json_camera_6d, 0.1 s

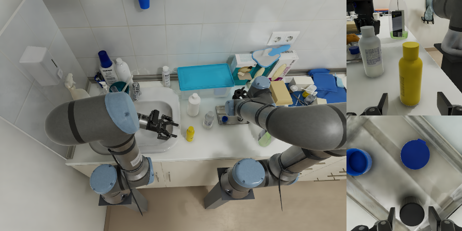R 417 7 1140, 1 52 85, 68 -63 37, 47. L 18 84 1042, 94 28 22, -13 85 -51, 67. Camera 1015, -1 -52 -85
{"right": {"position": [0.417, 0.007, 1.140], "rotation": [-0.733, -0.576, 0.361, 0.680, -0.630, 0.374], "gripper": 0.047}, "left": {"position": [0.018, 0.084, 1.042], "rotation": [0.329, -0.453, -0.829, -0.129, 0.848, -0.515], "gripper": 0.067}}

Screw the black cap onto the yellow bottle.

{"right": {"position": [0.417, 0.009, 1.144], "rotation": [-0.732, -0.577, 0.362, 0.681, -0.630, 0.374], "gripper": 0.047}, "left": {"position": [0.018, 0.084, 1.042], "rotation": [0.329, -0.453, -0.829, -0.129, 0.848, -0.515], "gripper": 0.068}}
